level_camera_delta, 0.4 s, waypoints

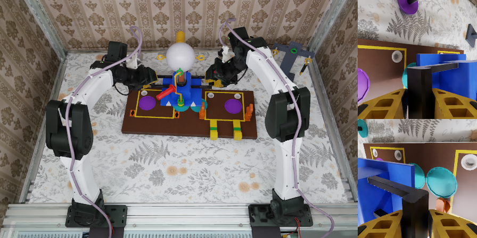R 94 808 621, -60 79 9, 79 61 -8, 20. L -120 808 628, 64 69 34, 73 -68 2, 21. Camera 959, -2 87 50, 100 3 0

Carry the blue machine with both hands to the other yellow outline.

R552462484508496503480 L550465507511497497479
